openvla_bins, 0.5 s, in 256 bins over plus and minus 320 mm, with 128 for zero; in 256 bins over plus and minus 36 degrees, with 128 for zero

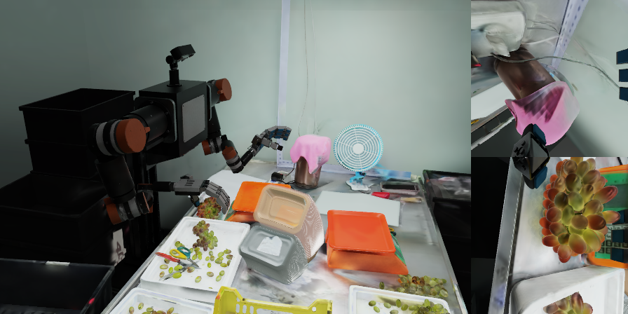R -142 227 1958, 16 92 37, -73 -14 66, 128, tips -101 -38 149, -155 -189 134, -126 -206 132, -96 -224 130. L 255 -63 2318, 86 48 -18, 35 -30 89, 144, tips -105 36 147, -157 205 127, -127 221 126, -94 234 127. Camera 935, 0 -94 -34

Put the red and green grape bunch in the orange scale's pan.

128 128 128 128 125 127 224 128 128 128 128 128 128 128 128 128 128 128 128 128 128 128 128 128 128 254 128 128 128 128 128 128 128 128 128 128 128 128
